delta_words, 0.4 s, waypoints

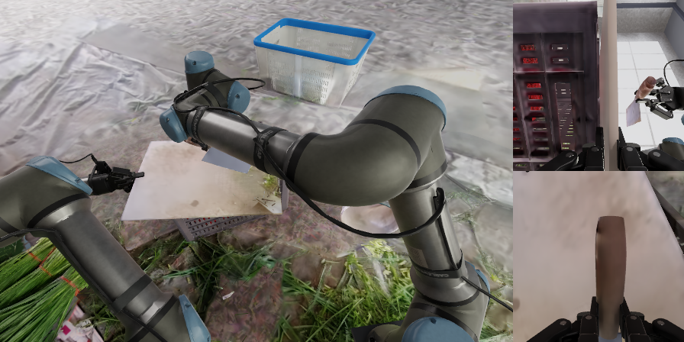R -204 586 622, -16 99 6, 39 0 92, 22. L -471 698 581, 97 0 23, 0 -100 0, 14. Camera 966, -3 76 65, 100 4 0

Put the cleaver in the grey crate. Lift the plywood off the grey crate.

R left 62 up 11 away 25 cw 30 close 22 L left 129 down 2 near 68 ccw 7 close 14
